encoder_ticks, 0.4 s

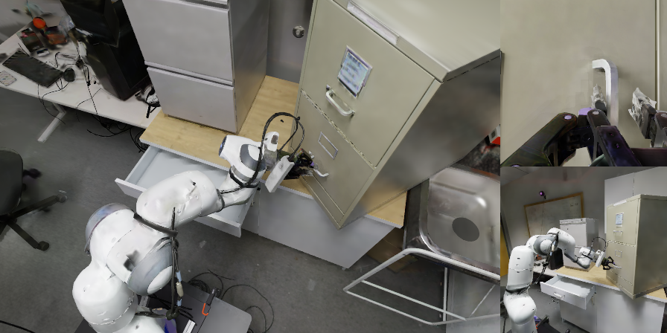R joints -9 13 -7 -109 -85 139 6, 678 -308 221, 40 -80 -44, -41 28 -87, 25. Camera 88 -346 1102, 49 23 -84, 42 -91 -1
1940,2201,1974,811,1082,3624,2115,25

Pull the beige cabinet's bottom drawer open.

1941,2182,1975,783,1078,3635,2133,0
